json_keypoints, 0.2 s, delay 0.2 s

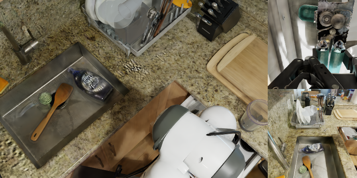R 352 -239 57, 0 1 -100, 76 -65 -1, 49. Camera -13 4 1319, 43 9 -90, 19 -98 0
{"arm": {"points": [351.9, -239.4, 177.2, 325.4, -216.1, 57.4, 377.7, -261.3, 56.9]}}

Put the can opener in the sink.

{"arm": {"points": [350.4, -238.5, 176.2, 339.0, -228.4, 56.3, 360.9, -247.3, 56.1]}}
